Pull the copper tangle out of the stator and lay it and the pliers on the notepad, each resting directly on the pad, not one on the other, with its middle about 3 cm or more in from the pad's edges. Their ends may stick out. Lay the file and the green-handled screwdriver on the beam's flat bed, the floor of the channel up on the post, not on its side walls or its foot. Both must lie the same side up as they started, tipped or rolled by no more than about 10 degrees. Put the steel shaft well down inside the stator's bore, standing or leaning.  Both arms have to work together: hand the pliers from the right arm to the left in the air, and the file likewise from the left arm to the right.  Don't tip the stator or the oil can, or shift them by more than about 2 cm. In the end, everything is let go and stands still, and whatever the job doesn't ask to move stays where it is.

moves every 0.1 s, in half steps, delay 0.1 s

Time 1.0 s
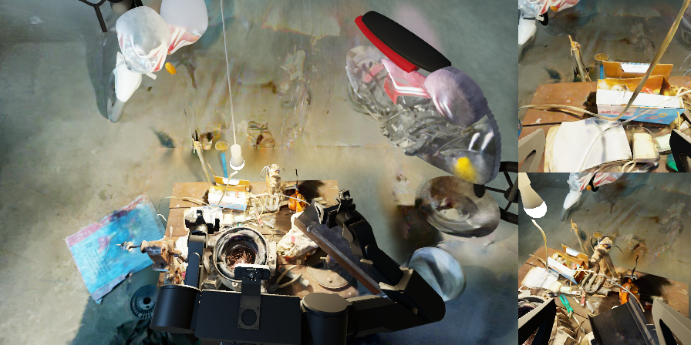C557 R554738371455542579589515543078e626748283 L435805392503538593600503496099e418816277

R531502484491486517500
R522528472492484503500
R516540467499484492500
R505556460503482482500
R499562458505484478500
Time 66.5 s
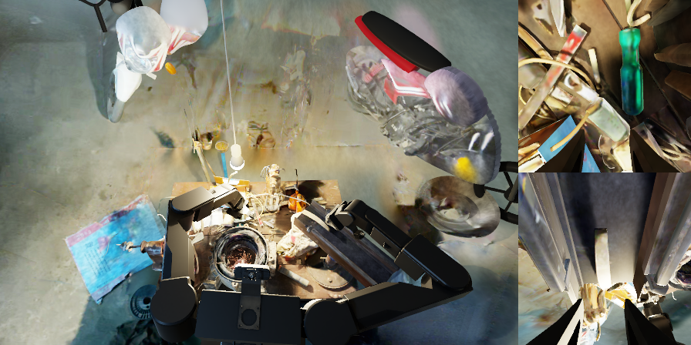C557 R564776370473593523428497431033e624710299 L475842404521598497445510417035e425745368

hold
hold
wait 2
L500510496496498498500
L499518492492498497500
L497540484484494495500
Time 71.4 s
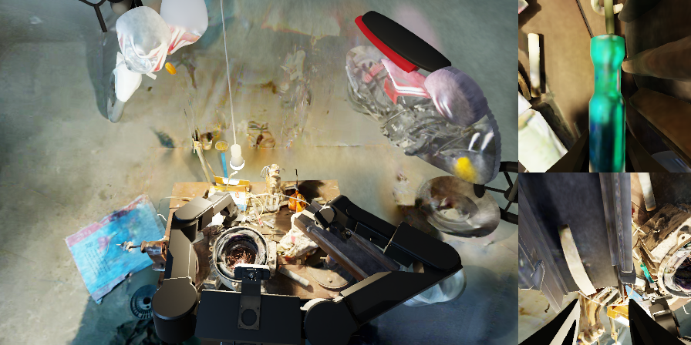C557 R552773366487599510420496440039e617705313 L468853393525594478464488407026e423758364

R461500485493496490500 L525382546511504487490
R461502485497494490500e465470540 L523386545517508491490
R465506482497496488500e459466545 L521380539520510495490
R463508480497492484500 L524374536519512491490
R460514477497492486500 L536374530523518490490
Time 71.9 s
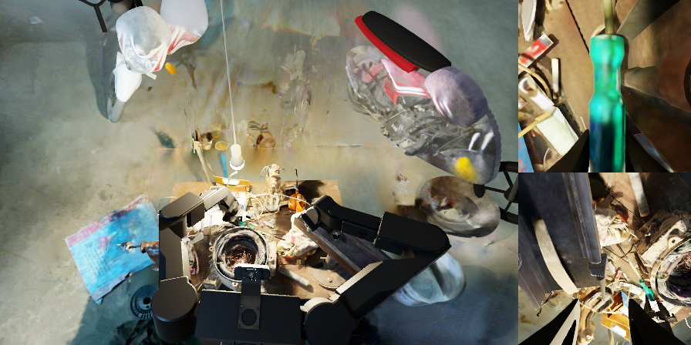C557 R543773363497600507421502439039e608699323 L472838393529593479460492409026e414751364

R462516476499492486500 L539380519526520492490
R460516475501488484500 L549372511523526490490
R475514480499490490500 L545394511517522491490
R477514482499492490500 L556404494511524487490e496462506
R477516482499496486500e449484542 L569404475509526483490e498468506
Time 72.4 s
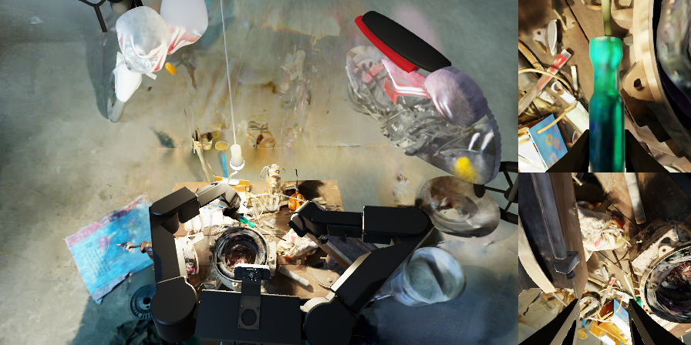C557 R536775359505600508423509437039e598696334 L474825393525596487452501412026e409744364

R460520477499488484500e428480557 L582394460509532479490
R473512482499490488500 L556416474511528487490
R481510483499494490500 L542422501513518489490
R481512483501496488500 L546414505513518489490
R466514478499490486500 L558402496513522485490
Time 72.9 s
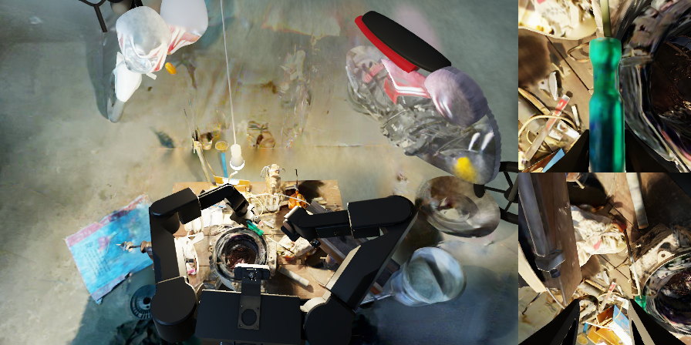C557 R530777356515598510427518434039e589694341 L485817380533592479438504422026e409744364

R477512482497490492500 L549412509515516487490
R487512487498494494500 L545416517515512487490
R491512489500498494500 L540420521515510489490
R487514487497496492500 L546416521515510489490
R487516485495494492500 L543418519515510489490
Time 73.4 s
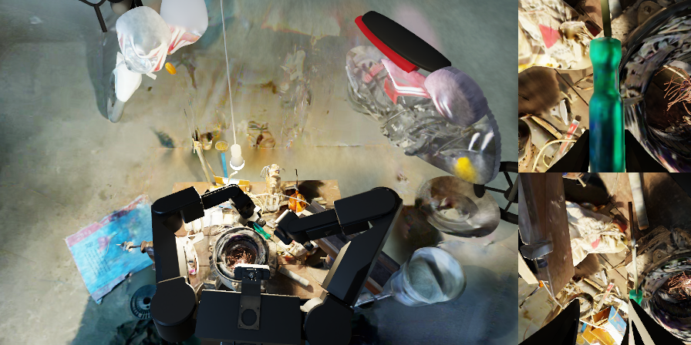C557 R525777354519597513431523431039e580692346 L494809375537590476431509428026e411742365

R493516486498498494500 L536426524515510491490
R495514488 L524434528516506493490
R495514488496496496500 L524436532516504493490
R495514490496498496500 L522436531516504493490e509448509
R495514490e477498512 L524434530516506493490e511446509
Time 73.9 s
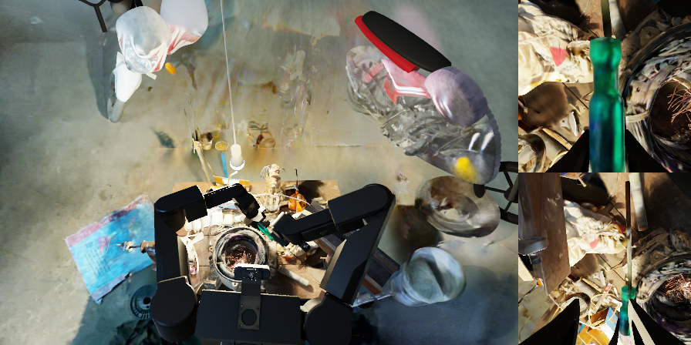C557 R523778353521597513432525431039e576692348 L499806374540588475430512429026e414741366

R493514488496498496500e475498512 L522434529516508495490
R495508492500496494500 L522442527516506495490
R496506496 L518444527516504495490
R500506496 L514446527516504497490
R500504498 L512448529514504497490
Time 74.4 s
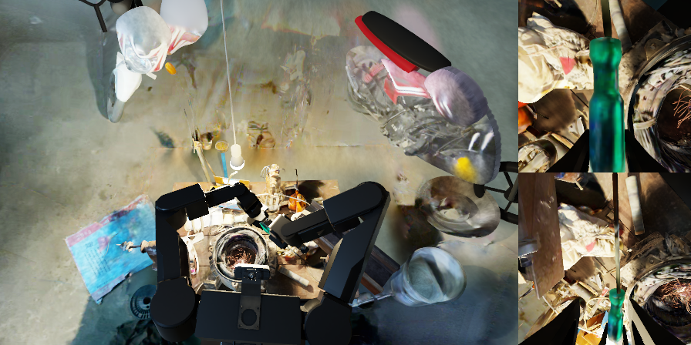C557 R523779351523597512433524430039e573692350 L501804373541588475429514431026e415739367

R500504498 L512446529514504497490
R500504498 L510448533514502497490
R500504498 L508446534514502497490
L508448534514502497490
L508460526512502497490
